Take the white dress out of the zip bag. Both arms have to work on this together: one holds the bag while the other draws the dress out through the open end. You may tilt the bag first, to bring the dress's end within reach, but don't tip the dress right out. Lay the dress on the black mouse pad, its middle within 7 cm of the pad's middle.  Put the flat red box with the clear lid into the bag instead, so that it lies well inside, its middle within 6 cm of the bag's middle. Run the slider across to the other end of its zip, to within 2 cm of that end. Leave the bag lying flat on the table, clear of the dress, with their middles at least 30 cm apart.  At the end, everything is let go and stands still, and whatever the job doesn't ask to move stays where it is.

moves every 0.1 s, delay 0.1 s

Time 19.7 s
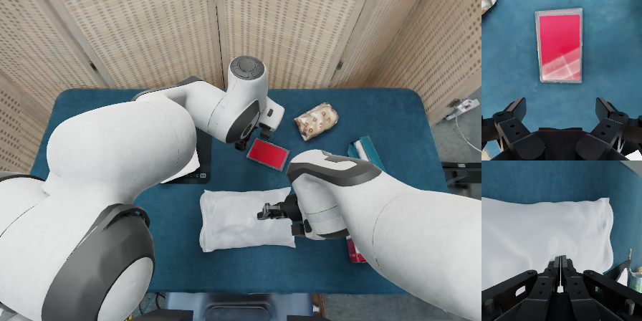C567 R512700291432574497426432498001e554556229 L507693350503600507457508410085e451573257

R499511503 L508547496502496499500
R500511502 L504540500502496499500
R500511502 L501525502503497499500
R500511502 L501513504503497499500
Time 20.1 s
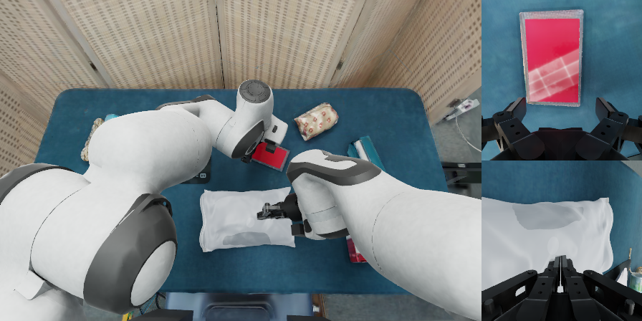C567 R512700291432573498427432498001e554556229 L509707347503600506459507409085e455578262

R500510502 L502504505503497499500
R500509501 L503499504503497499500
R500509501 L503499504503497499500
R501509501 L502500502502498499500
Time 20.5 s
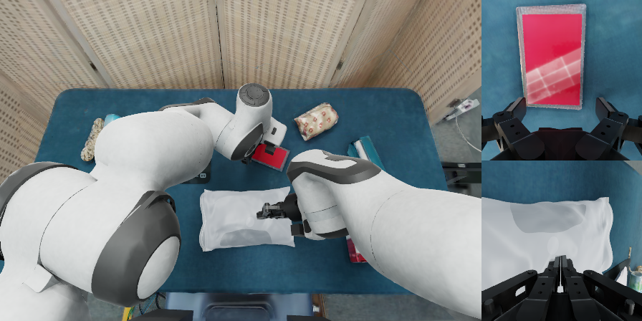C567 R511701291432573498427432498001e554556230 L509709348503600507459508409085e455580263

R501509501
R501509500
R501509500
R501509500 L499502499
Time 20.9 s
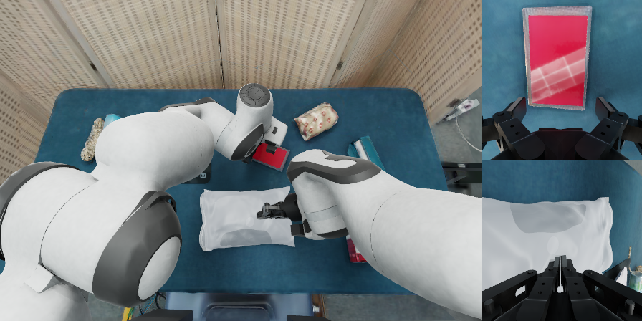C567 R511701291432573499427432498001e554556230 L510709349504600509460510409085e456580263

R501509500 L499501498
R501509500 L499501498
R501509500
R501509500
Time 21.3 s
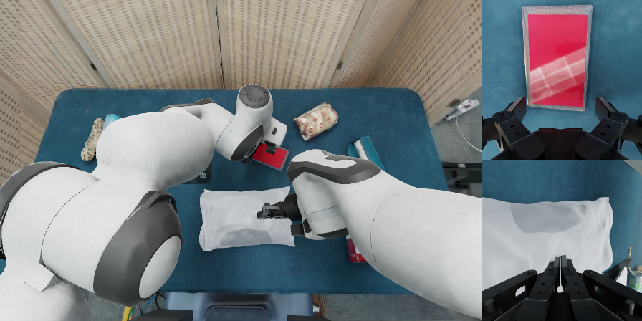C567 R511701291432573499427432498001e554556230 L510710349504600509461510409085e456580263

R501509500
R501509500
R501509500
R501509500 L501503500
R501509500 L503508500
R501509500 L503511501
R501509500 L503514501
R501509500 L502512502
R501509500 L502508502
R501509500 L502504503
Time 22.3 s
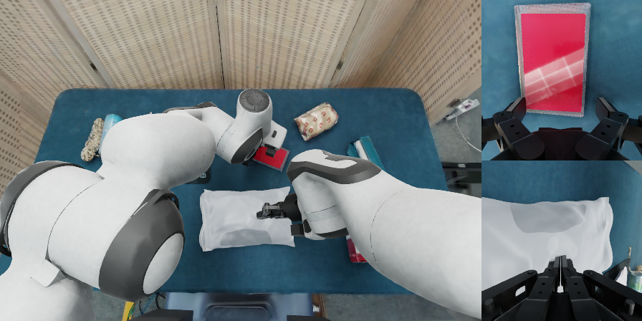C567 R511701291432573499427432498001e554556230 L510713348504600509460509409085e456581264

R501509500 L503502504
R501509500 L503501504
R501509500 L503501504
R501509500 L502501504
R501509500 L502501503
R501509500 L501501503
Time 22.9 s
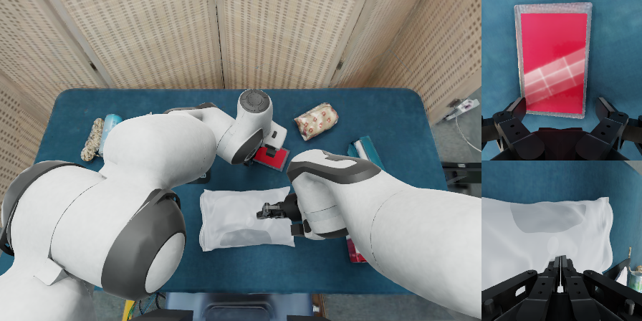C567 R511701291432573499427432498001e554556230 L510713348504600509460510409085e457582264

R501509500 L501501502
R501509500
R501509500
R501509500
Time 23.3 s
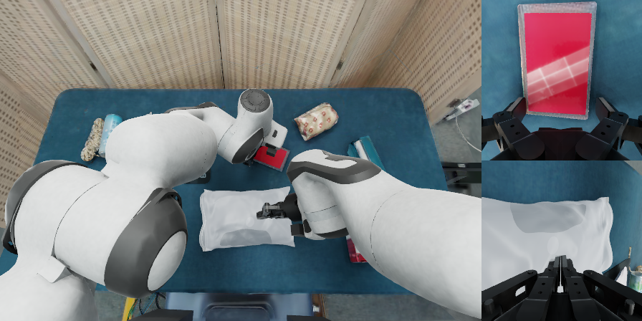C567 R511701291432573499427432498001e554556230 L511714349504599509461510409085e457583264

R501509500
R501509500
R501509500
R501509500
R501509500
R501509500
R501509500 L500500500
R501509500 L501500503
R501509500 L502500504
R501509500 L502500505
R501509500 L502501505
R501509500 L502502504
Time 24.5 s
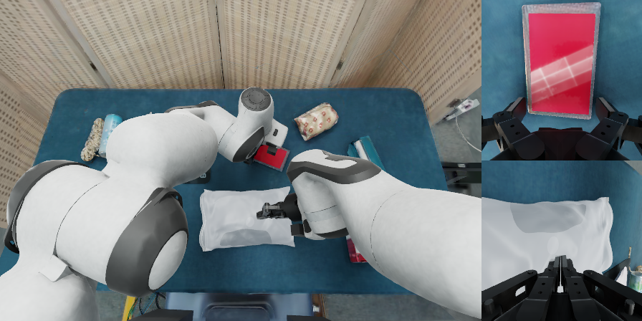C567 R511701291432573499427432498001e554556230 L511713350504599509461510409085e457583265

R501509500 L502503504498501501500
R501509500 L502503503497502501500
R501509500 L502503503496503502500
R501509500 L503504503495504502500
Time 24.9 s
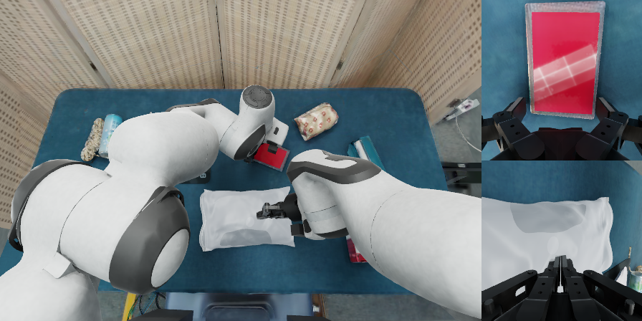C567 R511701291432573499427432498001e554556230 L511714351503600508461509408085e457584265

R501509500 L504504503494504502500
R501509500 L505504503494504501500
R501509500 L505503502495504500500
R501509500 L505503501497503499500
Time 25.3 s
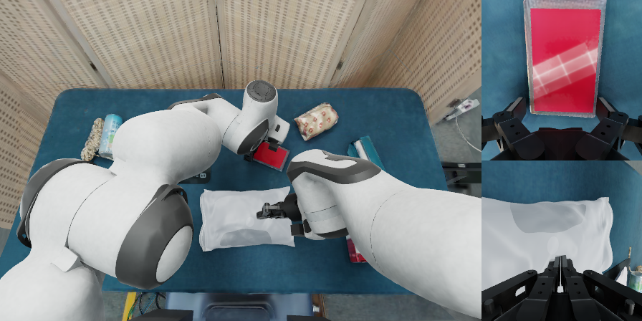C567 R511701291432573499427432498001e554556230 L511714352500600504459504409085e458586266

R501509500 L505502500497503499500
R501509500 L504501499498502499500
R501509500 L504501499498502498500
R501509500 L503501499
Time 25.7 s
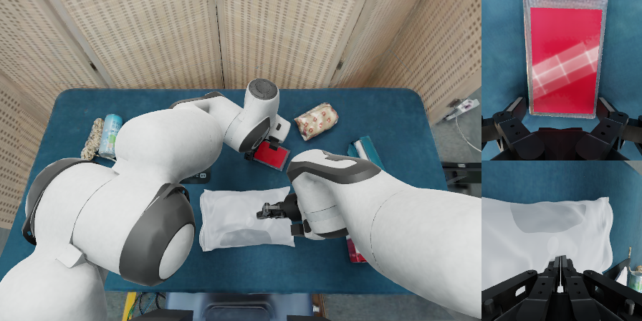C567 R511701291432573499427432498001e554556230 L512715352499600503458502409085e458587267

R501509500 L502501499
R501509500
R501509500
R501509500
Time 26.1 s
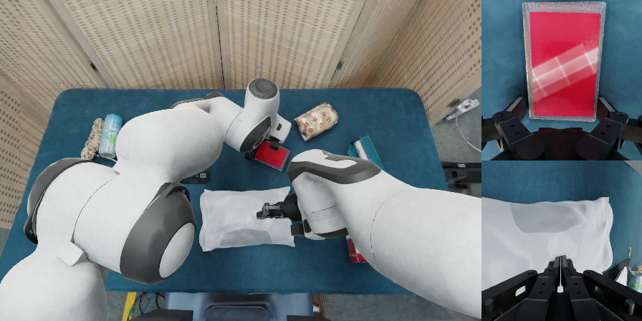C567 R511701291432573499427432498001e554556230 L512715352501600502457502410085e458588268

R501509500
R501509500
R501509500
R501509500
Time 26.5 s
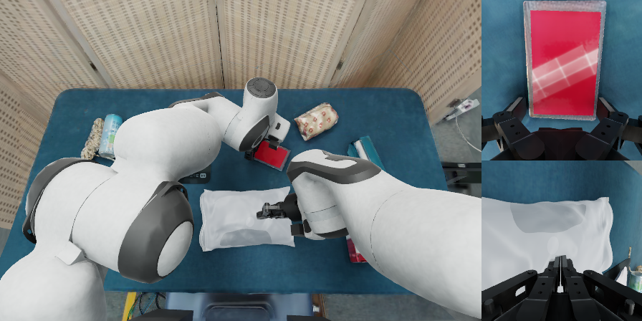C567 R511701291432573499427432498001e554556230 L512715352501600502457502410085e458588268

R501507500 L500500499500500501460
R501505500 L500500499500500501460
R501505500 L500499500500500501460
R501505500 L499500499500500500460
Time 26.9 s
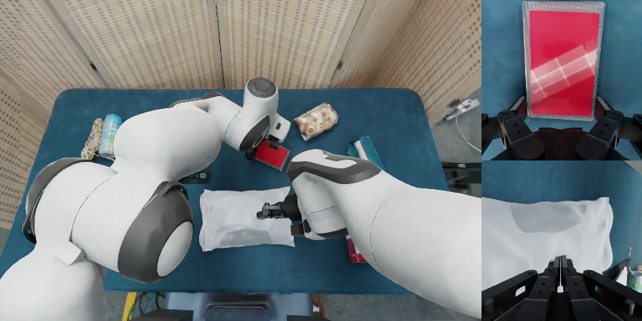C567 R511701291432573499427432498001e554556230 L512715352501600501457502410078e458588268

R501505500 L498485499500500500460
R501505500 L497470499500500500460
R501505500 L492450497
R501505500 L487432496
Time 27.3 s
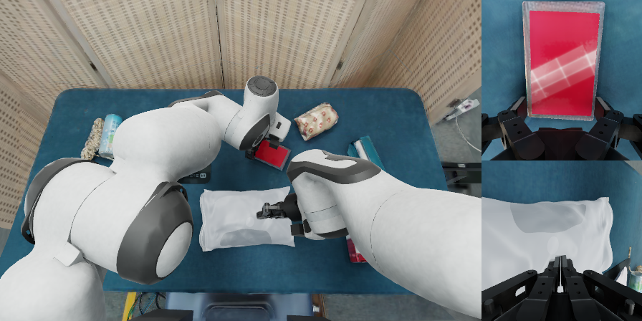C567 R511701291432573499427432498001e554556230 L512712352501600501457501410078e457586267

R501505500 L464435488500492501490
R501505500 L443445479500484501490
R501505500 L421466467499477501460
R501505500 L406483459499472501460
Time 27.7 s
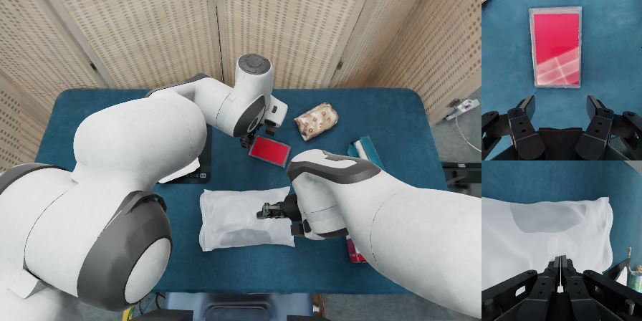C567 R511701291432573499427432498001e554556230 L505696352501600501464501407059e452577261

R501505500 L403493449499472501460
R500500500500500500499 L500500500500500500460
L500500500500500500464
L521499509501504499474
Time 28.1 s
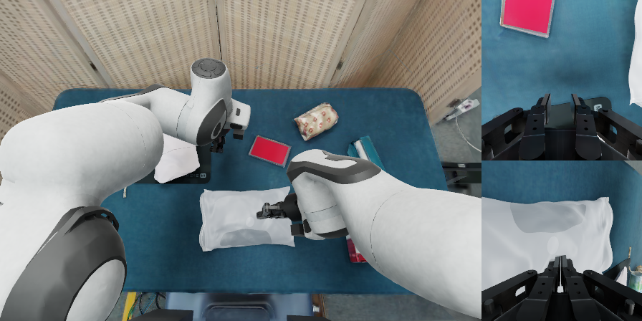C567 R511701291432573499427432498001e554556230 L483693344500600497482497402021e445568253

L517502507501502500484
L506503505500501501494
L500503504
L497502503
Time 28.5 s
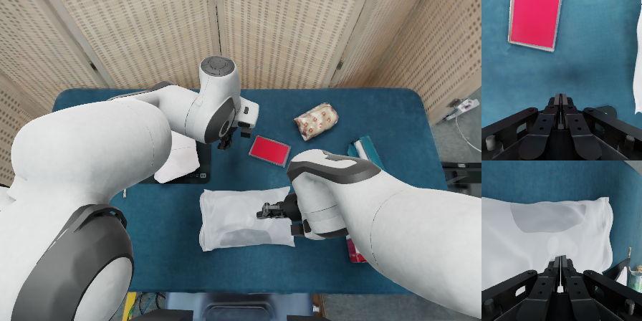C567 R511701291432573499427432498001e554556230 L489693345501600497480498402001e446569254

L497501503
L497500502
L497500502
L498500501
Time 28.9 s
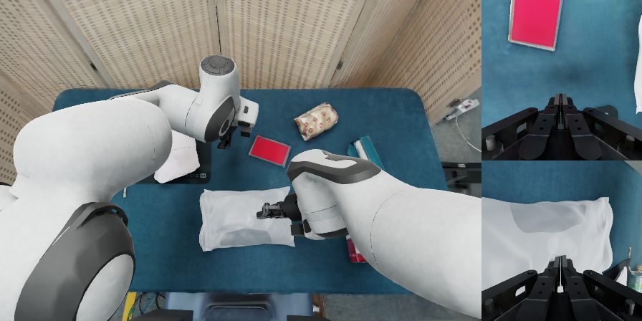C567 R511701291432573499427432498001e554556230 L488694346501600497480497402001e446569255

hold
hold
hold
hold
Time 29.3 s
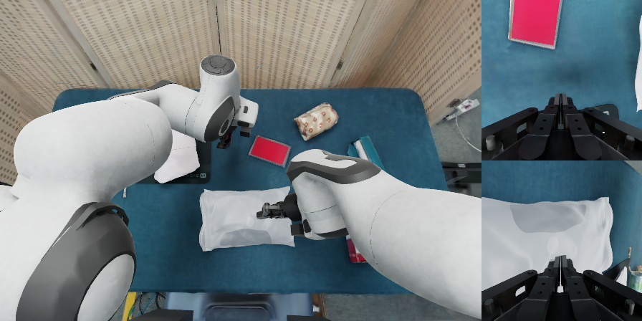C567 R511701291432573499427432498001e554556230 L488694346500600497479498402001e447569255

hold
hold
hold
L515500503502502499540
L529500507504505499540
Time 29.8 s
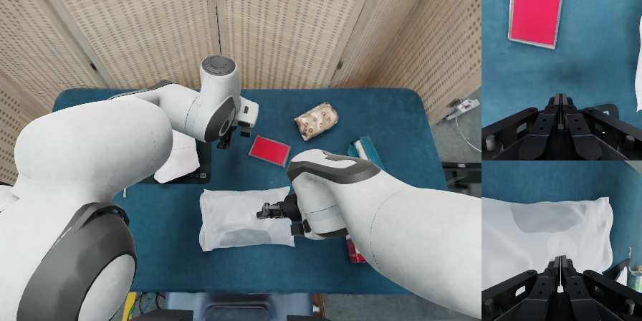C567 R511701291432573499427432498001e554556230 L488694346500600498479498402003e447570255

L551500512507510498540
L567502517509513497540
L569514518509512496540
L564525519509511496540
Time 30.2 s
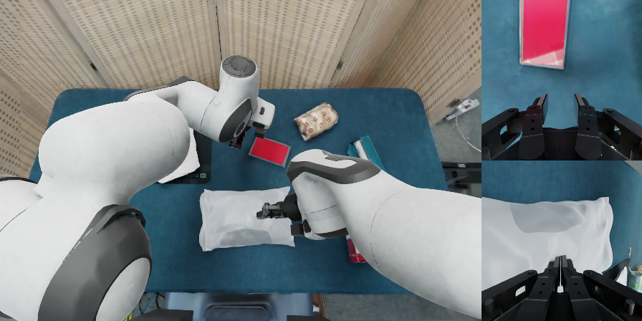C567 R511701291432573499427432498001e554556230 L501693349500600503470503405038e451572256

L541538516506507496540
L522545513504503497533
L508544512503501497524
L502539511503500497514
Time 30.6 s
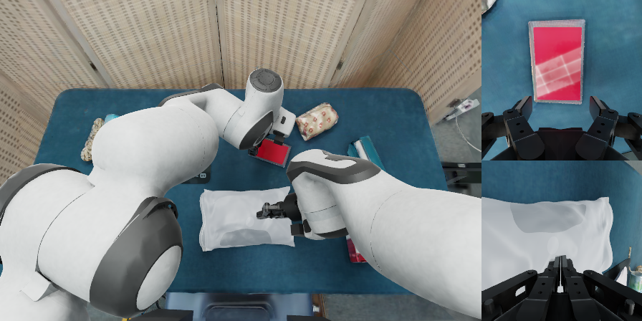C567 R511701291432573499427432498001e554556230 L513703351501600507463507407076e457579261

L503524510503500497505
L505511508503500497500
L506501507503500498500
L506496507503500498500
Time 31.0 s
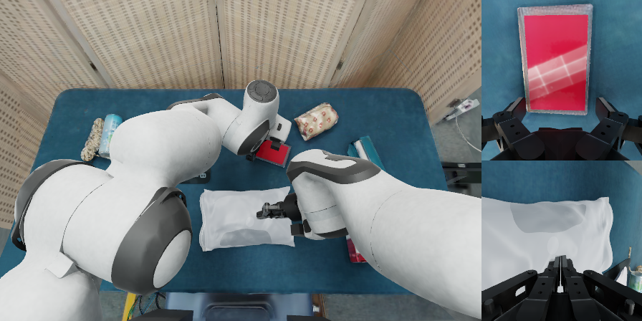C567 R511701291432573499427432498001e554556230 L512712352501600507463507407085e458584265

L505496506503500498500
L504497504502500498500
L502499503
hold
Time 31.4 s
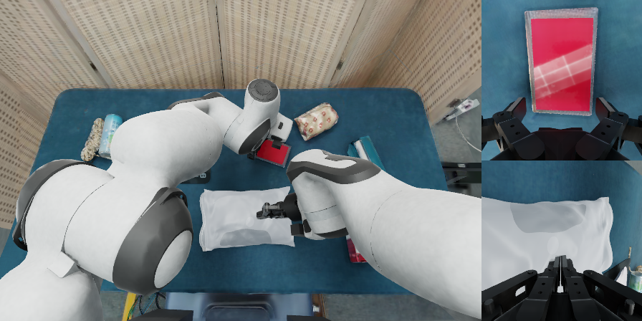C567 R511701291432573499427432498001e554556230 L513711353502600508463508408085e458584265

hold
hold
hold
L499501498
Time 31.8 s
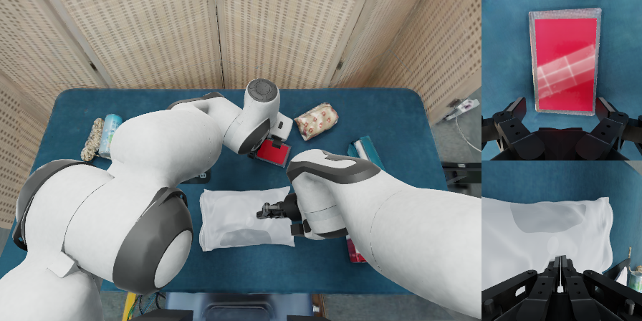C567 R511701291432573499427432498001e554556230 L514711354503600509463510408085e458584265

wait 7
L497496496
L495493491500499499500
L495493491
L496493492
L498498494
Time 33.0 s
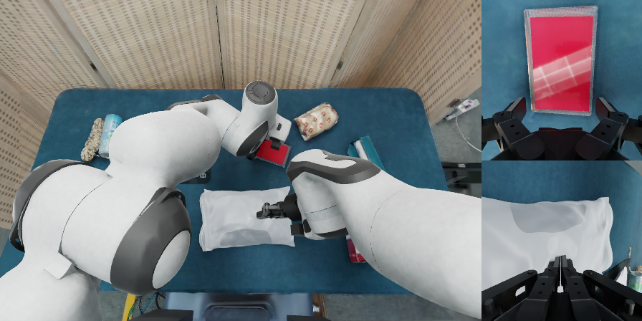C567 R511701291432573499427432498001e554556230 L513711352503599509463510408085e458584265

L500505496
L500509497
L501512498
L501510500
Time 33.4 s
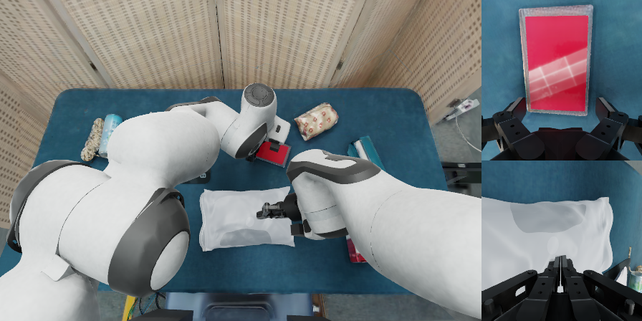C567 R511701291432573499427432498001e554556230 L512712351503600509463510408085e457583265

L501507501
L501504502
L501502502
L502501502
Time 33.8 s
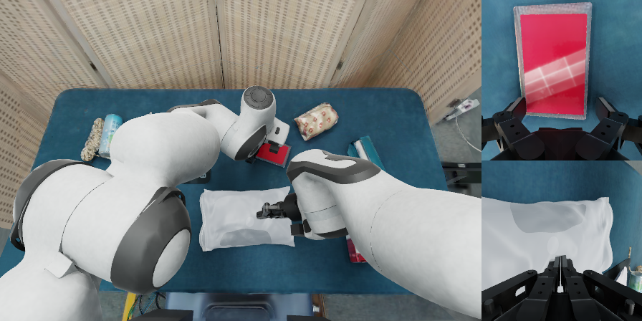C567 R511701291432573499427432498001e554556230 L512714351504600509463510407085e458584265

L502502502
L502502502
L502502502
L502501502
L502501502
L501500502
L501500502
hold
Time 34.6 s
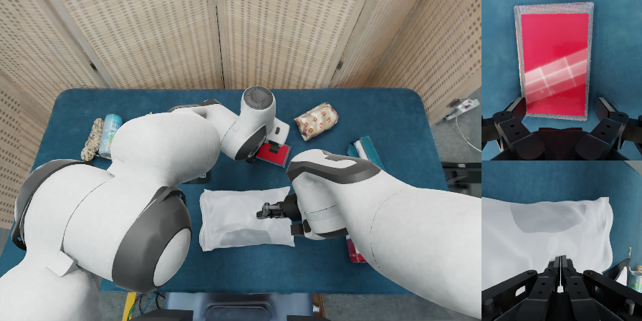C567 R511701291432573499427432498001e554556230 L512714351504600509464510407085e458584265

hold
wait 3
L501500501
L502500503
L502500505
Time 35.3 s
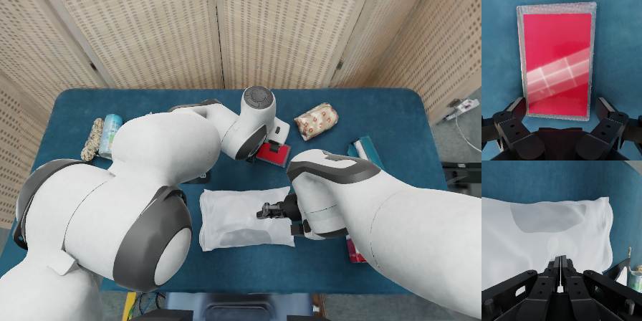C567 R511701291432573499427432498001e554556230 L513714352504599509464510407085e458585266

L502500505
L501500504
L501501503
L501502502498501502500
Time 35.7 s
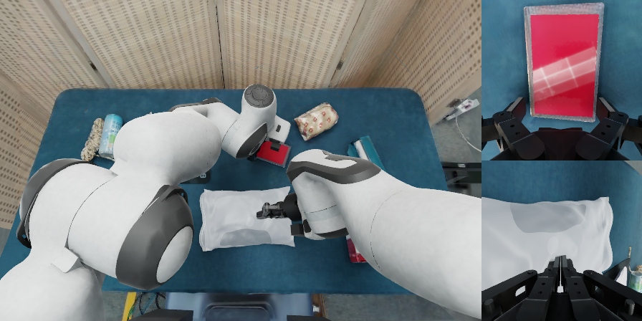C567 R511701291432573499427432498001e554556230 L514714353505599510464511407085e458586266

L501503502496501503500
L501503501495502504500
L501502502494503504500
L501502502493503503500
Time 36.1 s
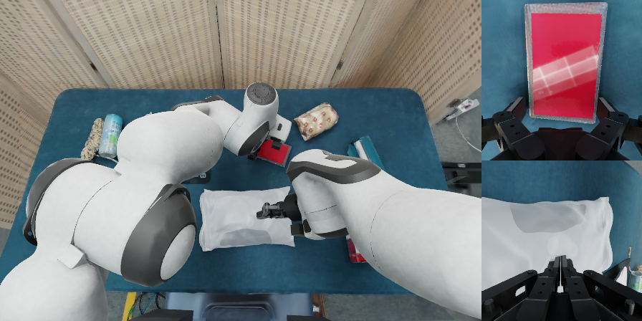C567 R511701291432573499427432498001e554556230 L514715354503600508464509407085e459587267

L501502502493504503500
L501501500494503502500
L502501499495503501500
L502500498496502500500
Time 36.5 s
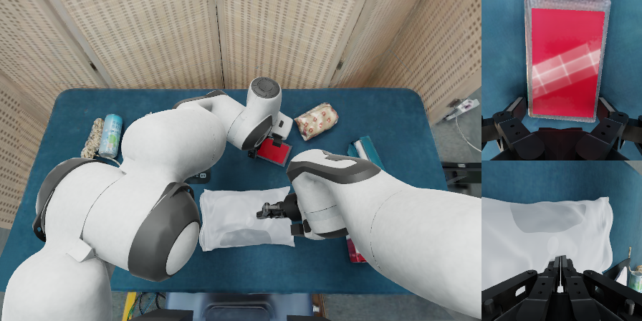C567 R511701291432573499427432498001e554556230 L514715355500600504463504407085e459590268

L502500497497502500500
L502500497497502499500
L501500497498502499500
L501499497
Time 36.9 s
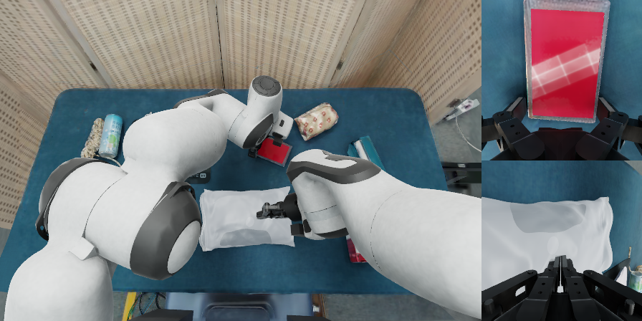C567 R511701291432573499427432498001e554556230 L514716355500600503461503408085e460590269

L500499498
hold
hold
L498499500
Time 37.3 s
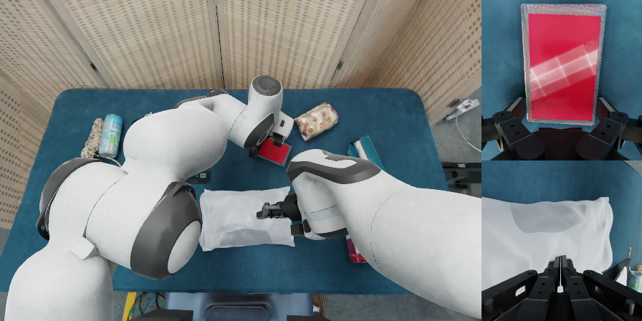C567 R511701291432573499427432498001e554556230 L515716355500600502460502408085e460591269

L498499500
hold
hold
hold
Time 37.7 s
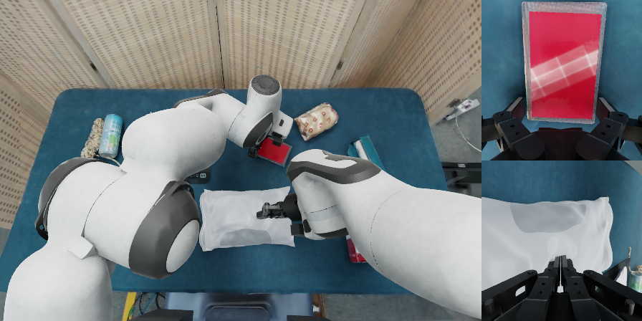C567 R511701291432573499427432498001e554556230 L514716355501600502461502408085e459591269

hold
L500499499500500500460
L499499499500500501460
L499500500500500500460
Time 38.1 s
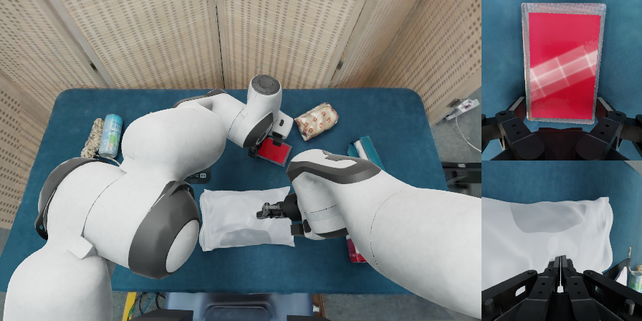C567 R511701291432573499427432498001e554556230 L514715355501600502461502408080e459591269

L499502500500500500460
L499502500500500500460
L499501500500500500460
hold
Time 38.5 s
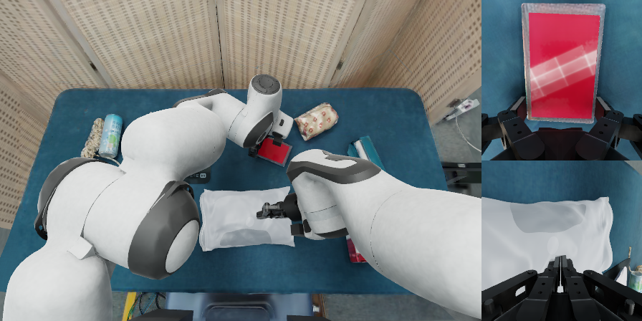C567 R511701291432573499427432498001e554556230 L514715355501600501461501408078e459590269

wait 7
L500493500
L499486500
L498471499
L497455498
L489439495500499500490
L481429490500498501490
L456440481499490501490
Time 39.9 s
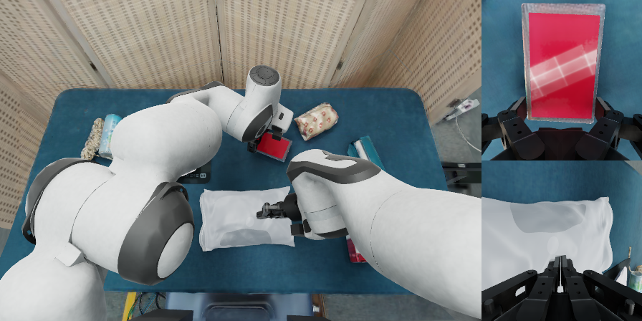C567 R511701291432573499427432498001e554556230 L513706356501600502461502408078e457586266

L435455473498483501490
L417473464498477501490
L407485458498474501490
L410490450500476501490
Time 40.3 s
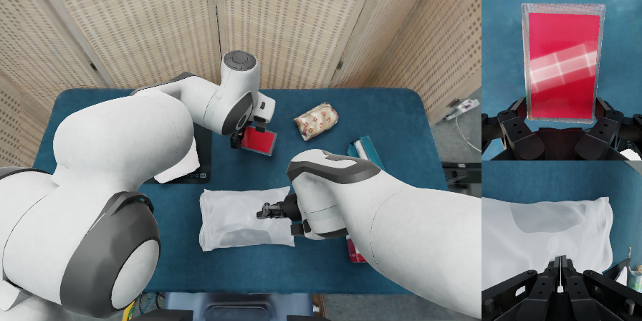C567 R511701291432573499427432498001e554556230 L495695352500600499475499403078e450574259

L415491443501479500490
L424489434502484500490
L430488428503488500490
L434486424504492500490
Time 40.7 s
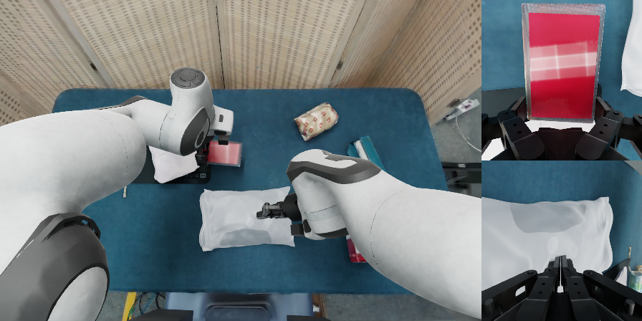C567 R511701291432573499427432498001e554556230 L469696337499600496493496400078e441563248

L436486422504494500490
L436486421504495499490
L435487422504496499490
L440492427504496500490
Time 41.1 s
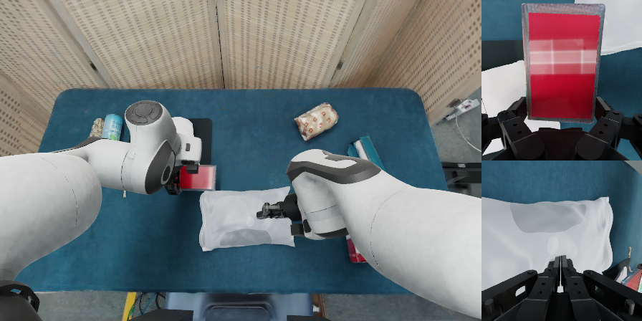C567 R511701291432573499427432498001e554556230 L450695315500600496500496400078e437555232

L446498432505496500490
L464513446505497500490
L478527457505499500490
L492532473504500499490
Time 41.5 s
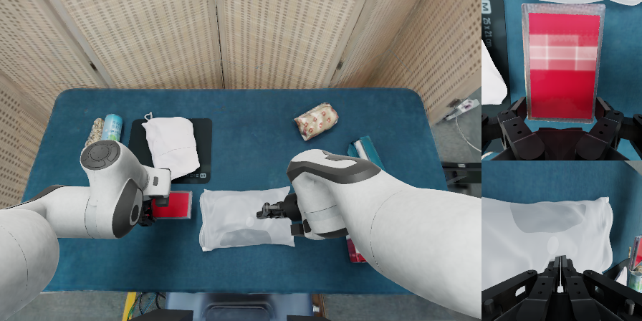C567 R511701291432573499427432498001e554556230 L435698295499600497503497400078e434551219

L499533484
L502531496
L504530502
L504522505
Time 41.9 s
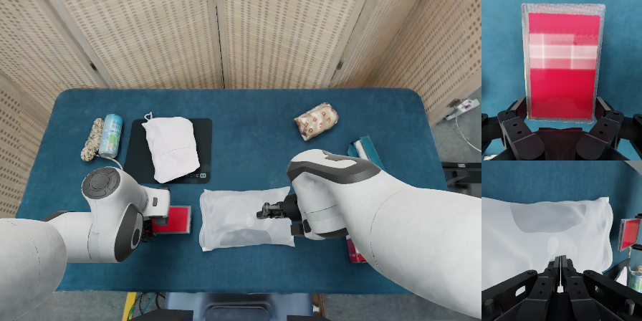C567 R511701291432573499427432498001e554556230 L434707288500600498503498400078e434552223

L503514506
L502506508
L502501510
L502499510
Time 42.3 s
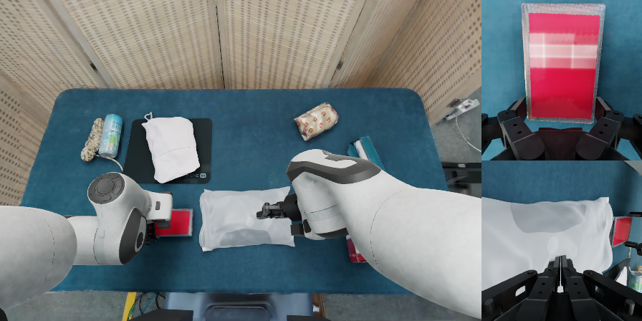C567 R511701291432573499427432498001e554556230 L434711287501600498503498400078e433553229

L502500508
L501501504
L501501502
hold
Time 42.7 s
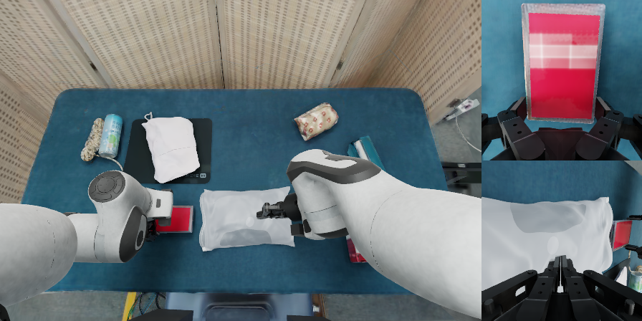C567 R511701291432573499427432498001e554556230 L435711290500600500503500400078e433554229

hold
hold
hold
hold
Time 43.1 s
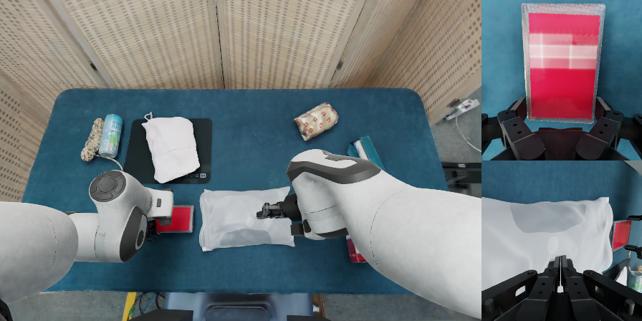C567 R511701291432573499427432498001e554556230 L435711290500600500503500400078e433554230

L510500499
L519501498
L530501498
L536501498
L541501499
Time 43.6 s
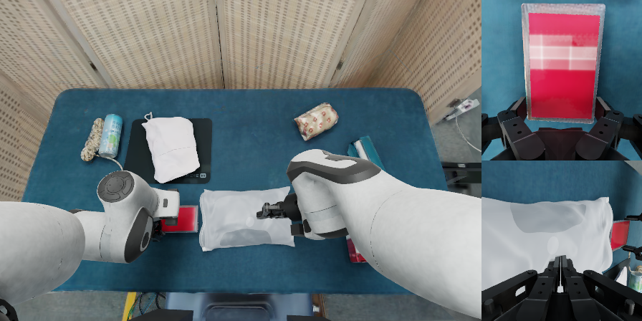C567 R511701291432573499427432498001e554556230 L440711290500600500503500400078e435554230

L543501500
L544501501
L544501501
L541501500
